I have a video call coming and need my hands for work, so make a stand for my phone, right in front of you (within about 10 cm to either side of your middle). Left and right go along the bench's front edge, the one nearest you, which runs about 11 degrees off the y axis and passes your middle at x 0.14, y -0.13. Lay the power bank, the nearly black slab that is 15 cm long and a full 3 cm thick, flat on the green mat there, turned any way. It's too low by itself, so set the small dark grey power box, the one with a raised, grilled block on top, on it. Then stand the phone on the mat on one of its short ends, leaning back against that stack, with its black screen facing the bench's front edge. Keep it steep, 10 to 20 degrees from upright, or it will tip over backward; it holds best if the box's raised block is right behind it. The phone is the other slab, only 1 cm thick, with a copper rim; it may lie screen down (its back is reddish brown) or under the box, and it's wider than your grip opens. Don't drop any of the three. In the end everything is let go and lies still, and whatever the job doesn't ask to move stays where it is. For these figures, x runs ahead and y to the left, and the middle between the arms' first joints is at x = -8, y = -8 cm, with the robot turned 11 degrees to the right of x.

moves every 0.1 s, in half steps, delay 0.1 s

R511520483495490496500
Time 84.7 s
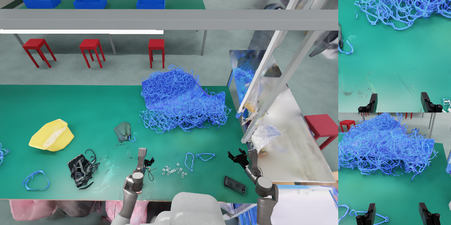C549 R602744383474532591596501527071e612756248 L461774385511559580599501485070e430761260

R523540465492482494500
R545570441485474487500
R552588426480466484500
R562596421478462482500
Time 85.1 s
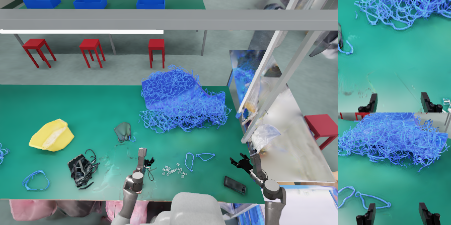C549 R606753374461538584590498543071e619749243 L461774385511559580599501485070e430761260

R561598418478462482500
R563596420478464482500
R560594420478464482500
R559592422480464484500
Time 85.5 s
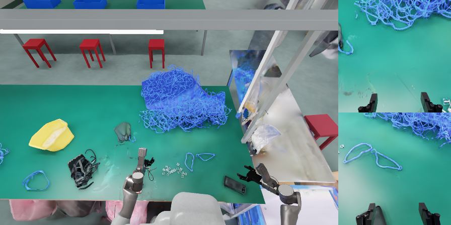C549 R616769360447552566576495565071e628739238 L461774385511559580599501485070e430761260

R557594420480462484500e556428523
R553584429481466485500e554426529
R548578431479470485500
R533558450485478490500
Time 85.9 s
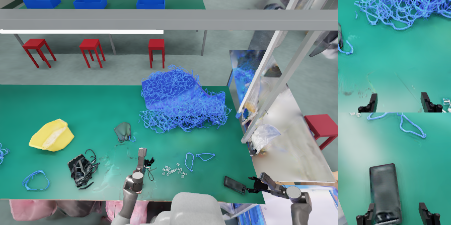C549 R627788343438567541553497585071e638725243 L461774385511559580599501485070e430761260

R525540466491484492500e526458529
R513520485495492496500e519464518
R506512487494496498500
R499504494
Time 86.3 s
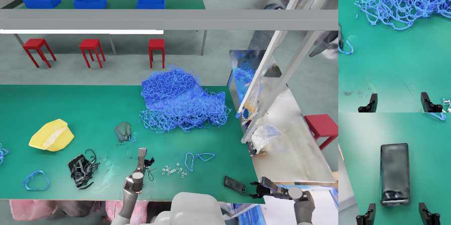C549 R632794338438572531545500590071e642719248 L461774385511559580599501485070e430761260

hold
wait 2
R499514502
R499526502
R495542503
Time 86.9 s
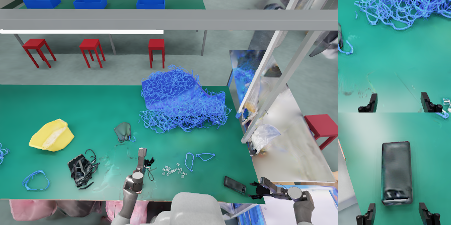C549 R631796337437572530544500590071e643719249 L461774385511559580599501485070e430761260

R492550506e512486530
R473538514e513480529
R462524515
R448512522
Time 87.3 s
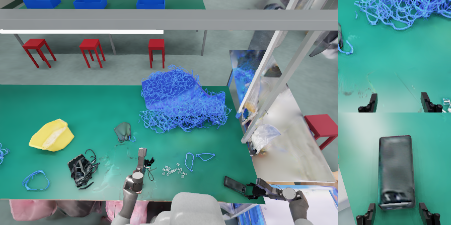C549 R628804340438572531545500590071e644718253 L461774385511559580599501485070e430761260

R446506528
R450504526
R455502523
R466502516e501502508
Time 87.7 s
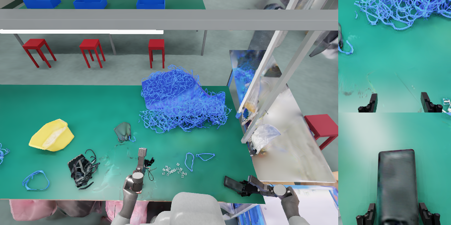C549 R618806344438572530544500590071e643720255 L461774385511559580599501485070e430761260

R474502513e502500507
R488502506500500500475
R496500502500500500475
R498502499500500500478
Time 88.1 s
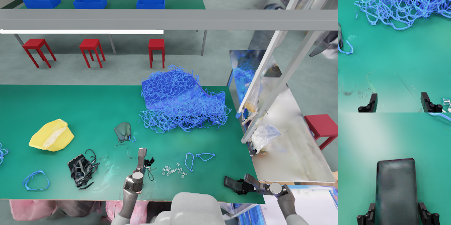C549 R615806347438572531544500590069e644720256 L461774385511559580599501485070e430761260

R498502499500500500478
R498500499500500500478
R496482499
R496464499
R456458503501492498490
R415466503501486498490
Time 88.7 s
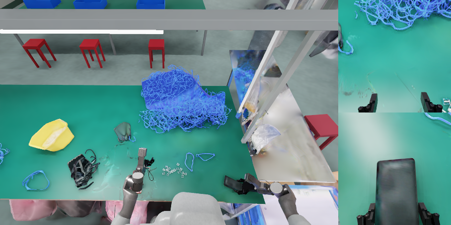C549 R613802346438572530544500590069e644718256 L461774385511559580599501485070e430761260

R381478501502482501490
R375490504502482501490
R370492508503480503490
R369488512505480504490
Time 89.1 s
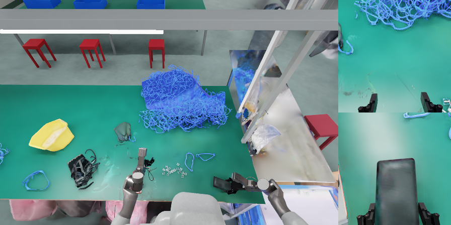C549 R592801345436573522533501594069e644719258 L461774385511559580599501485070e430761260

R366486512503482505490
R365486514502482504490
R366486512503480503490
R366484512505480504490
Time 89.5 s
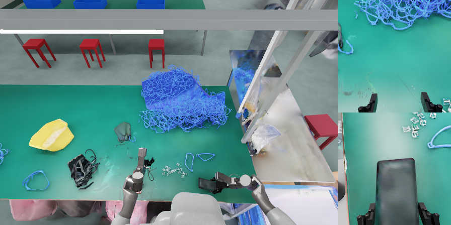C549 R567801346433573513521501598069e638732264 L461774385511559580599501485070e430761260

R365486511505482504490
R366486509502482504490
R370490508502482504490
R376498510502482504490
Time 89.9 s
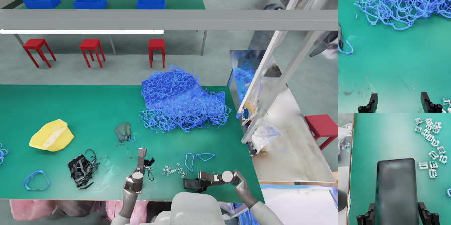C549 R541801347432573505509501600069e628744274 L461774385511559580599501485070e430761260

R420512507502488504490
R462522505
R493524505
R494516501
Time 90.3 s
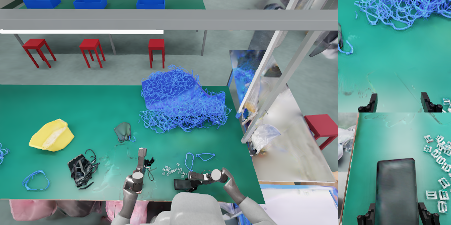C549 R529804348431572501502500600069e621750280 L461774385511559580599501485070e430761260

R494506501
R496500499e503496505
R497496500e505494507
hold
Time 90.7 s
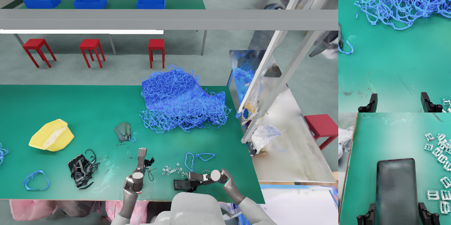C549 R528806348430572501502500600069e620750281 L461774385511559580599501485070e430761260

hold
R497498500
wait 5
R499500502 L491512482503484500493
R499504502 L482524465503470500493
R502504501500500500514 L481548438503454497495
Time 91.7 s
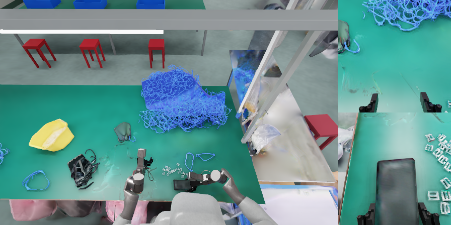C549 R528806348430572501502500600069e621749281 L459775383504557582600503494066e434762256

L471556428505440497500
R511488499 L482560395504448495500e569484396
R521478499 L489554375501458496500e534462388
R543462501 L490542373500468497500
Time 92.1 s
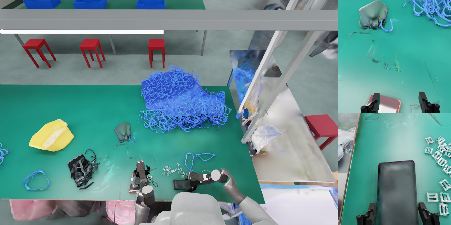C549 R528805348430571501501500600070e621749281 L452783370476553581596501528064e448763242

R557452503 L494532387500476497500
R583456509 L496522414498484499500
R603464509e558438486 L499518438498490499500e485470462
R615470511e560430484 L500508469e480486486
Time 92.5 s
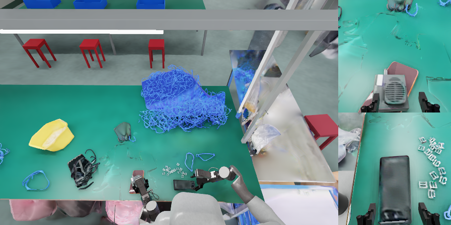C549 R537794348429570501501500600070e628744279 L449788349461552576589500546064e451754224

R618470514499502494500 L503504490
R607472515499502494500
R594476515
R571484508
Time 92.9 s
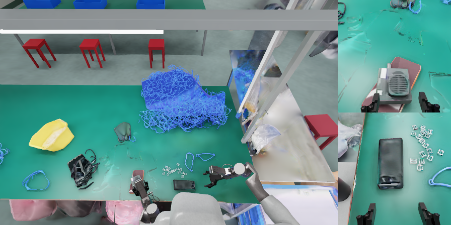C549 R559786350430571501500499600070e638730276 L449790345459553575588500548064e448752222

R555492506e522458495 Le488502506
R530500501e516468500 Le488502506
R520504501
R508504499
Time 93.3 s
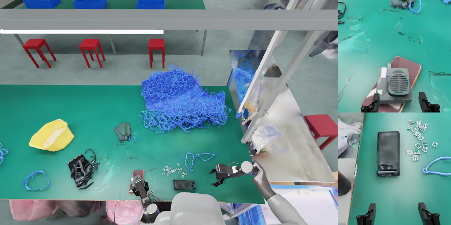C549 R567784351430571501501499600070e641724275 L450790345459553575588500548064e447752222

R506506499
R506506499
R506506499
R504504501
R503504500
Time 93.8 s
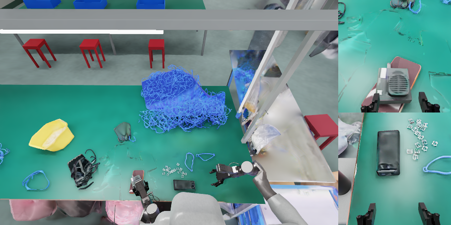C549 R568784351430572501501500600070e641724275 L450790345459553575588500548064e447752222

hold
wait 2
L495504509
L490508518
L483516527
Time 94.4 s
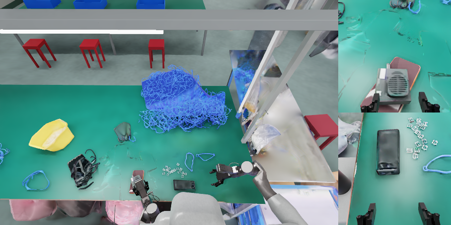C549 R568784351431572501501500600070e641724275 L449790346460553575588499548064e447753223

L482522532499502502500
L484524526
L487522515
L491518508
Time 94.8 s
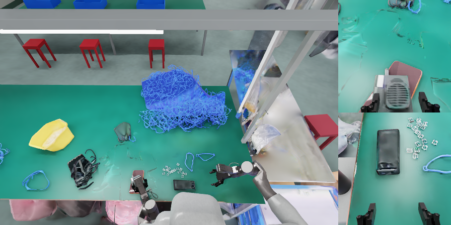C549 R568784351431572501501500600070e641724275 L447793351461553575588500547064e447755227

L493514505
L495508503500500500460
L497504500500500500460
L497502500500500500470
